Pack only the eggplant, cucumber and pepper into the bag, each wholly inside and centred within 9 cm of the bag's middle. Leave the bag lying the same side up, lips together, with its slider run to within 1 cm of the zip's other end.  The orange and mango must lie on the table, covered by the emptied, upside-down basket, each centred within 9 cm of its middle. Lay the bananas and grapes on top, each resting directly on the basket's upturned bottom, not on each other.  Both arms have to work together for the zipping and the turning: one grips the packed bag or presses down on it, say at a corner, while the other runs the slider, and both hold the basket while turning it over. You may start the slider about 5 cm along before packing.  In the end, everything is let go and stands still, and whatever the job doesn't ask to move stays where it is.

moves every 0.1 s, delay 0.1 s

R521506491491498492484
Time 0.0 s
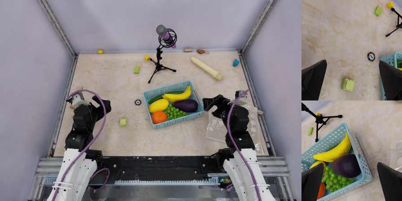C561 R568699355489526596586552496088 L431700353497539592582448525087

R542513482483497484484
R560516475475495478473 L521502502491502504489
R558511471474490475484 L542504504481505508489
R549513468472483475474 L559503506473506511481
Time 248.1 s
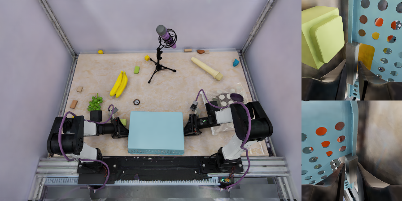C561 R533739327412547501547588503018 L466738328588543521544410499018

R498497506 L502497498
R498498505 L502497496
R499498504 L502497495498502498500
R499498503 L502497495498502498500
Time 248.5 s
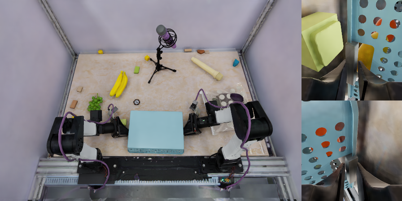C561 R533739327412547501547588504018 L466738329588543522544410497018

R499497503 L502497495498502498500
R499496503 L502496495498502498500
R498495503501500502514 L502495496498502498514
R499494503501501502507 L502494496498501498507
R507490503501501501505 L494492495
R516490503 L485491494
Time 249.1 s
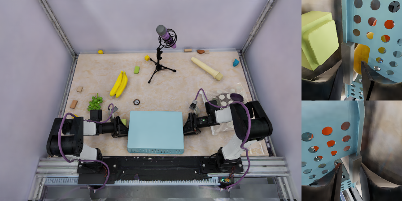C561 R532739328411546500546589504025 L466737328588542521543410498026

R523484502 L479489492
R527480500 L476489490
R522468495 L482480485499503500500
R516459489497499502500 L488469482498504499500
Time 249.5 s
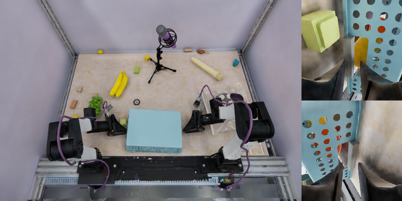C561 R539736332412548504548587507025 L458732330588542524543410498025

R511448486496499503500 L493458482498505499500
R510443487495500503500 L494454483498504499500
R517443488494501503500 L485457497495504510510
R524444487492501503500 L476460512492503521510
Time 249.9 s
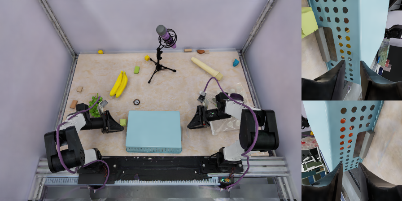C561 R542722332412548504548587512025 L455717330588541524543410493027

R530446486491501503500 L464469527491502533517
R531446484491500503500 L456481532490501540510
R530447481491500502500 L450498532487497542517
R529447481491501502500 L446508533486494543511
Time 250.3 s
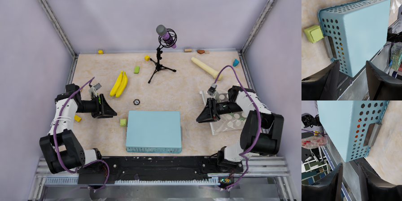C561 R553708335413549507549586512025 L445703345573564526568427489047

R518460480491501502500 L441516536488491544518
R508473480490500503500 L438517540491489544511
R499485480490500504500 L435522544494487544517
R498489484491501504500 L432524547497485544510
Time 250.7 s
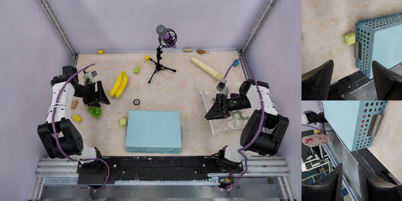C561 R558700333414550506551586511025 L431703359544586527589455498067

R498490488493501504500 L431529550500484543517
R498491490493502504500 L430531554504483543511
R498492491494502503500 L446525542504486534508
R498493494495502503500 L461516528504490524500
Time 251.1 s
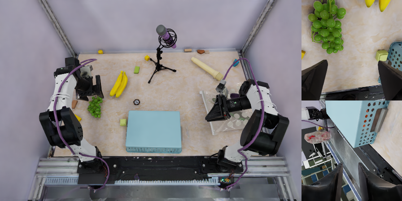C561 R558699331413549504549587508025 L416711371511595530599486509084

R498495496496501502500 L474507517503494516500
R498496497497501502500 L481503512502496512500
R498497497 L484504510501496510500
R499497498 L486504509501497509500
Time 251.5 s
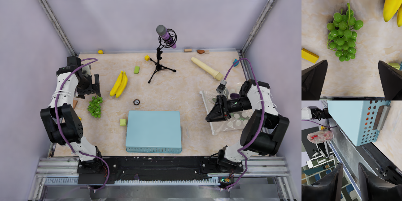C561 R558698330413549504549587507025 L413711373503595532599493512084

R498497498 L488504508501497507500
R498497498 L491504505500498505500
R498497497 L494503502500499504500
R498497498 L496501501
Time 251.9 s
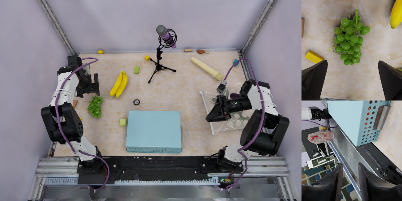C561 R558698330413549504549587506025 L410712375497595532599499514084

R498497498
R498497497
R498497497
R498497497 L501500498
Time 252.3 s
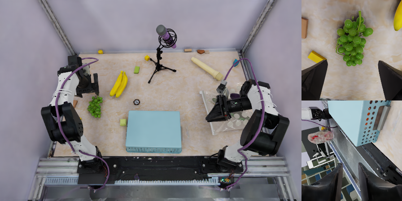C561 R558698331413548504549587506025 L409712375495594533599500514084

R498498497 L501500498
R499498497
R499498497 L501500498
R499498497
R499498497
R499498497 L501500498
R499498497
R499498497
R499498497
R499498497
R499498497
R499498497 L500513499497503499500
R499498497 L499527499495506499500
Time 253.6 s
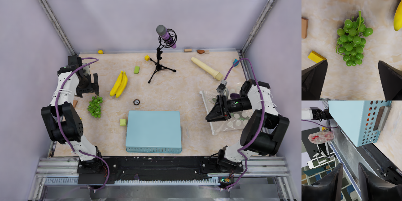C561 R558698331412548504548587506025 L409712375495594533599500514084

R499498497 L498539499492508499500
R499498497 L498549500491510499500
R499498497 L498538502494508499500
R499498497 L497532503497506499500
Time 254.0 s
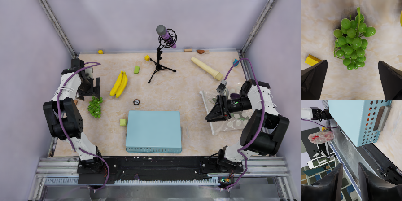C561 R558698331412548504548587506025 L410723374499597524600500506084

R499498497 L497527504499505500500
R499498497 L496526505499504500500
R499498497 L497528502498502500500
R499498497 L497525502
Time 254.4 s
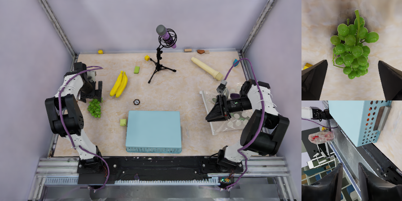C561 R558698331412548504548587506025 L410729374500597523600500501084

R499498497 L497522502
R499498497 L497519503
R499498497 L498517502
R499498497 L498517501
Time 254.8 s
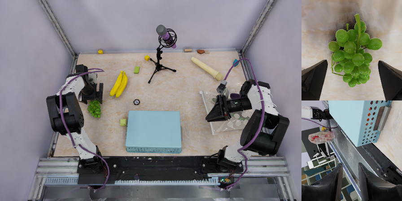C561 R558698331412548504548587506025 L410733375499597523600500501084

R499498497 L498517500
R499498497 L498518500
R499498497 L498517500
R499498497 L498513500
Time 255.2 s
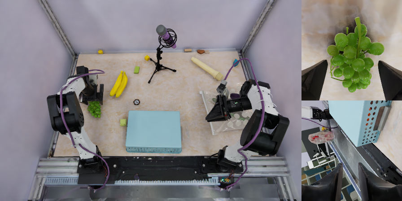C561 R558698331412548504548587506025 L410736375499597523600500501084

R499498497 L498510500
R499498497 L498508500
R499498497 L498508499
R499498497 L498509499
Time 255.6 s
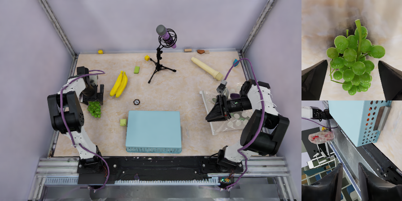C561 R558698331412548504548587506025 L409736375499597524600500501084

R499498497 L498508498
R499498497 L498506498
R499498497 L499502499
R499498497
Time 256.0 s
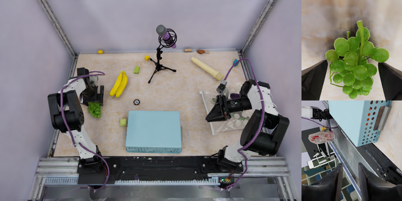C561 R558698331412548504548587506025 L409739374500598522600500501084

R499498497
R499498497
R499498497
R499498497
R499498497
R499498498
R499498498
R499498498
R499498498
R499498498
R499498498
R499498498
R499498498
R499498498
R499498498
R499498498
R499498498 L500499500500500500460
R499498498 L500499500500500500460
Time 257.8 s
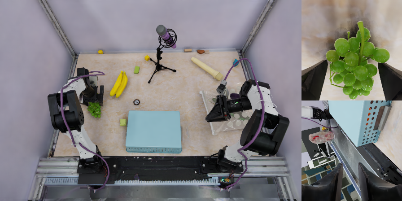C561 R558698330412548504548587506025 L409739374500597522600500501073

R499498498 L500499500500500500460
R499498498 L500499500500500500460
R499498498 L500499500500500500460
R499498498 L500499500500500500460
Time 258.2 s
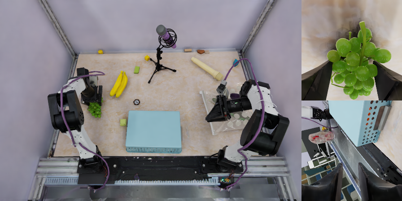C561 R558698330412548504548587506025 L409739375500597522600500501067

R499498498
R499498498
R499498498
R500498498
R500498498
R499498498
R499498498
R499498498
R500498498
R499498498
R499498498
R499498498
R500498498
R500498498
R499498498
R499498498
R499498498
R499498498
R499498498
R499498498
R499498498
R500498498
R500498498
R500498498
R499498498
R499498498 L500485501
R499498498 L500471501
R499498498 L504453496502500500490
R499498498 L508441488504500500490
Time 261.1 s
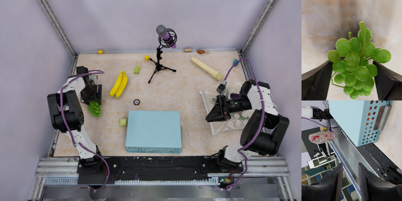C561 R558698330412548504548587506025 L409734376500597522600500501066

R499498498 L515433478505500500490
R499498498 L519431474505500500490
R500498498 L533445471502501499490
R499498498 L545461469500501499490
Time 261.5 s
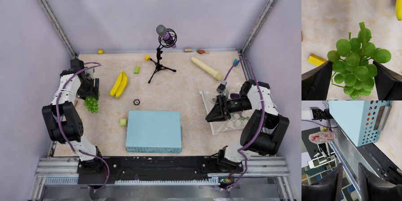C561 R558698330412548504548587506025 L413712371500595531600501499066

R499498498 L560482466496501499490
R499498498 L568494466495501499490
R500498498 L571502465494499500490
R500498498 L570507465494497501490
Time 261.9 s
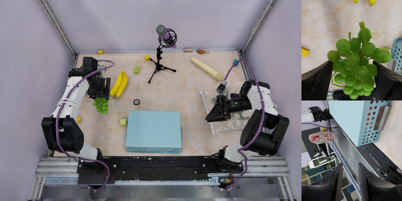C561 R558698330412548504548587506025 L435705363505595531599498490066

R499498498 L568507466495496502490
R499498498 L567506468496495502490
R499498498 L566506469497495503490
R499498498 L565505472497494503490
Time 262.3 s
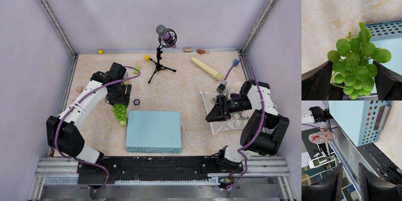C561 R558698330412548504548587506025 L460705352507596526599498484066

R499498498 L567505477498494503490
R499498498 L568506479498494503490
R500498498 L568507479498495504490
R500498498 L568506478498495504490
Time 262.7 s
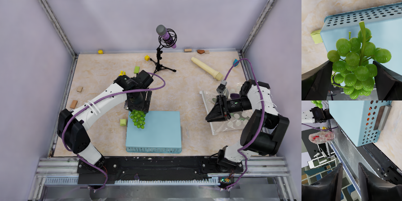C561 R558698330412548504548587506025 L484705344508597524598497480066

R499498498 L568507478499496504490
R499498497 L567507477499496504490
R499498498 L552517479499496505490
R499498498 L538527481500495505490
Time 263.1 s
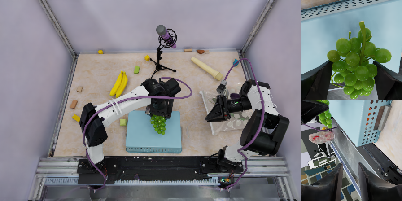C561 R558698330412548504548587506025 L509705336510597522597496477066

R499498498 L515531489500494506490
R499498498 L504528497501494505490
R500498498 L499525503502495504490
R499498498 L498527505502496503490
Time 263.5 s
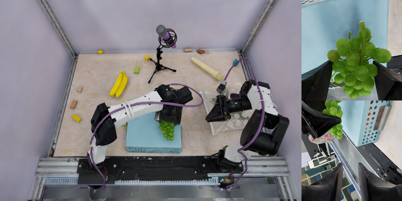C561 R558698330412548504548587506025 L512710332506598520598498479066

R499498498 L499522505503497503490
R499498498 L500517505503497502490
R500498498 L501512506503497502490
R500498498 L500512505503497502490
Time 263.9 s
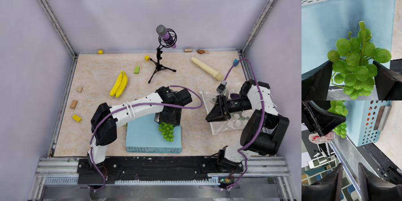C561 R558698330412548504548587506025 L512713332506598520598499479066

R499498498 L499512504503497502490
R499498497 L499512505502498502490
R499498497 L499510503502498502490
R499498498 L500507503501499502519
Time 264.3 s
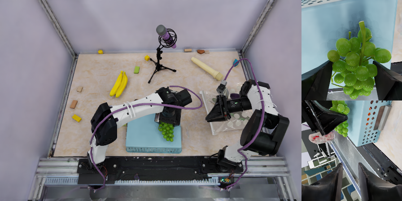C561 R558698330412548504548587506025 L512715333505597522598499481066

R499498497 L500505501501499502519
R499498498 L499504500500500501518
R499498498 L499502499
R499498498
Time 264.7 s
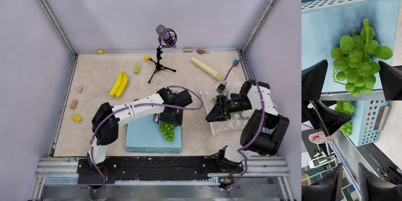C561 R558698330412548504548587506025 L512716334503597523598501482084

R499498498
R500498498 L500498499
R500498498
R499498498
R499498498
R499498498
R500498498
R499498498
R499498498
R499498498
R499498498
R499498498
R499498498
R500498498
R500498498
R499498498
R499498497
R499498497
R499498497
R499498497
R499498497
R499498497
R499498497
R499498497
R499498497
R499498497
R499498497
R499498497
R499498497
R499498497 L497480498
R499498497 L495461497
R499498497 L487450504
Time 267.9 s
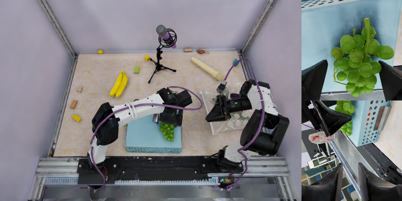C561 R558698331412548504548587506025 L512714333503597522598501482084

R499498497 L479450510501501500500
R499498497 L457470527501502502500
R499498497 L442488543501502503500
R499498497 L434501557501502503500
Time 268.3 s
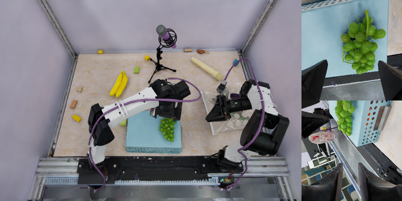C561 R558698331412548504548587506025 L505700338507597525598498480084

R499498497 L435506561502504502500
R499498497 L445507561503507500500
R499498497 L449508561504509499500
R499498497 L450507562505510498500
